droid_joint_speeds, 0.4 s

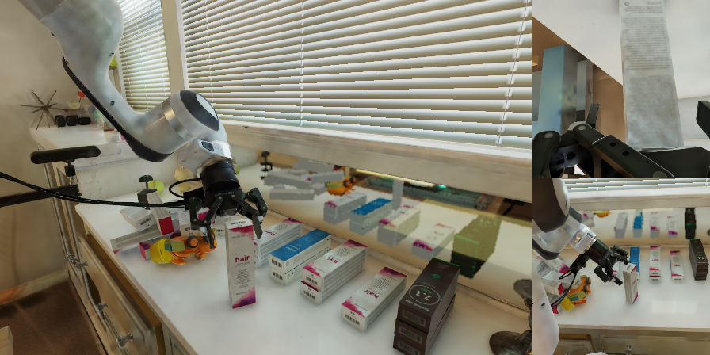R joints 29 23 -17 -115 -39 101 144, 492 -66 124, -28 -76 -59, 93 -36 2, 87. Camera 215 -469 388, 63 72 -28, 75 -66 -2

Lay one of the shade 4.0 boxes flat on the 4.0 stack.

[-0.09, -0.30, 0.00, -0.23, 0.10, 0.29, -0.10, 0.00]
